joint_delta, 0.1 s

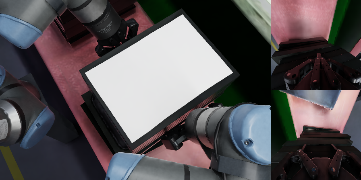R joints -43 -84 -117 -58 101 134, 379 -46 216, -1 26 -96, -100 -4 0, 87. L joints -72 -59 -134 -66 65 -75, 369 187 226, 29 -36 -89, 95 4 30, 0. Camera 219 -84 831, 17 28 -95, 85 -53 0

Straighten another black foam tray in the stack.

R488492504503508479501 L485496494522502467501
